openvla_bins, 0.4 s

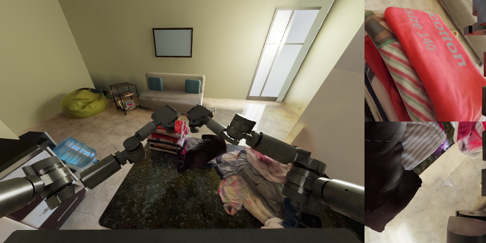R 85 26 724, 11 64 76, 4 76 -65, 43, tips -59 -65 138, -68 -114 135, -45 -133 135, -5 -90 64. L -77 20 728, -8 62 78, 16 -76 63, 44, tips -59 84 128, -63 132 123, -41 158 128, -11 105 33. Base. Camera 724, 0 -83 -56

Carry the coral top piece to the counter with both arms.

128 128 128 128 128 128 93 128 128 128 128 128 128 128 128 128 128 128 128 128 128 128 128 128 128 90 128 128 128 128 128 128 128 128 128 128 128 128 129 144 125
